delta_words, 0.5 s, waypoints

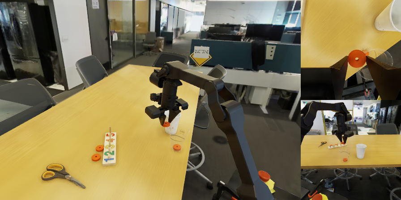R 79 415 666, -4 100 6, 86 0 52, 33. Camera 559, 1 42 91, 100 -3 0

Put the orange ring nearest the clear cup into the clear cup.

R right 8 up 3 cw 1 close 6
